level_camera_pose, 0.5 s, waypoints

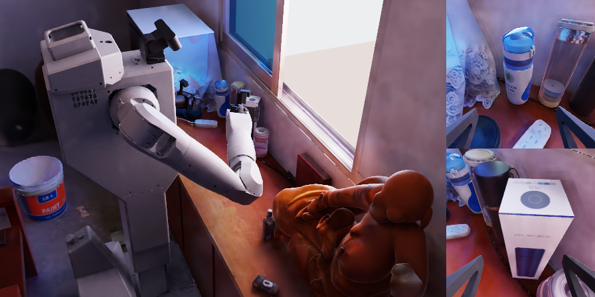R 107 1090 1882, 23 47 85, 97 0 -26, 89. L -129 1138 2112, 80 18 58, 60 -6 -80, 89. Camera 1293, 0 56 83, 100 0 0
R527772721523547585597500474089 L468785778580518558560494420089

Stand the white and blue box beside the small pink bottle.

R523768703524547585596500473090 L468785778580518558560494420090
